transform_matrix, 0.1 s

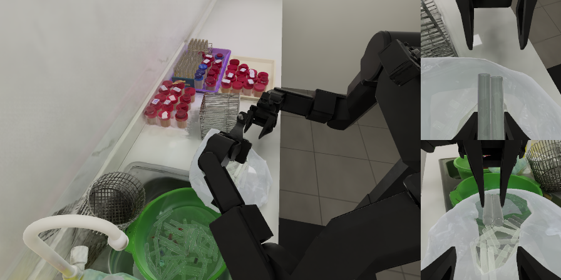R 318 -170 147, 33 93 -17, 94 -34 -1, 52. L 353 -90 154, -25 -69 -68, -94 34 1, 21. Camera 338 452 749, 14 -67 -73, -98 -20 0
right matrix: 0.072 0.942 0.329 0.318 0.158 -0.337 0.928 -0.170 0.985 -0.015 -0.172 0.147; gripper: 0.052
left matrix: -0.224 -0.941 -0.253 0.353 -0.641 0.337 -0.689 -0.090 0.734 0.008 -0.679 0.154; gripper: 0.021

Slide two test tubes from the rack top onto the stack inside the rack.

right matrix: 0.054 0.942 0.332 0.323 0.147 -0.336 0.930 -0.168 0.988 -0.002 -0.157 0.154; gripper: 0.053
left matrix: -0.224 -0.941 -0.253 0.353 -0.641 0.338 -0.690 -0.090 0.734 0.008 -0.679 0.154; gripper: 0.014
